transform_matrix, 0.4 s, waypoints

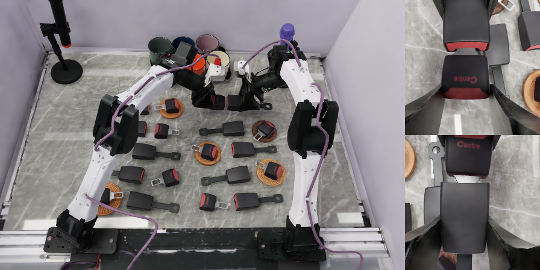R 458 -157 106, -5 77 -64, 100 1 -6, 49. L 461 -67 104, -7 -86 -51, -100 3 9, 51. Camera -165 12 963, 49 -4 -87, 2 -100 6
right matrix: 0.035 0.998 -0.045 0.458 0.637 0.013 0.771 -0.157 0.770 -0.056 -0.636 0.106; gripper: 0.049
left matrix: 0.056 -0.996 -0.073 0.461 -0.509 0.034 -0.860 -0.067 0.859 0.086 -0.505 0.104; gripper: 0.051

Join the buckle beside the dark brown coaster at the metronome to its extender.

right matrix: 0.005 0.999 -0.049 0.492 0.613 0.036 0.789 -0.165 0.790 -0.034 -0.612 0.059; gripper: 0.005
left matrix: 0.033 -0.999 -0.034 0.494 -0.549 0.010 -0.836 -0.071 0.835 0.046 -0.548 0.062; gripper: 0.009
